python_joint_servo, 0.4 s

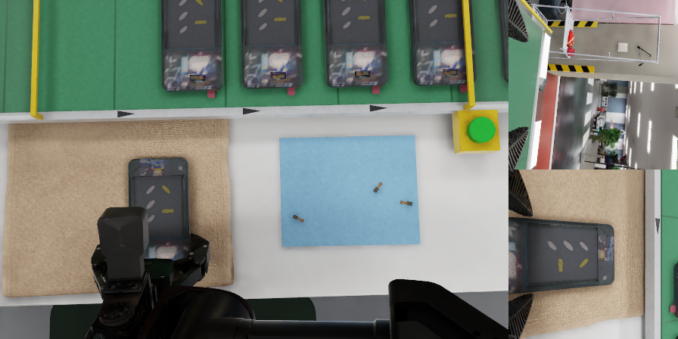R joints -54 -37 100 -119 -105 -5 -80, 347 -44 13, 48 1 -88, 0 -100 -1, 89. L joints 21 19 8 -112 25 -2 5, 497 362 165, 100 9 -4, 9 -99 8, 94. Camera 341 -201 840, 12 2 -99, -2 -100 -3
right.servo_j([-0.941, -0.649, 1.739, -2.083, -1.833, -0.095, -1.388])
right.gripper.move(0.089)
left.servo_j([0.373, 0.338, 0.132, -1.949, 0.428, -0.043, 0.093])
left.gripper.move(0.094)

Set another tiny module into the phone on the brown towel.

right.servo_j([-0.945, -0.650, 1.741, -2.081, -1.846, -0.090, -1.390])
right.gripper.move(0.095)
left.gripper.move(0.095)
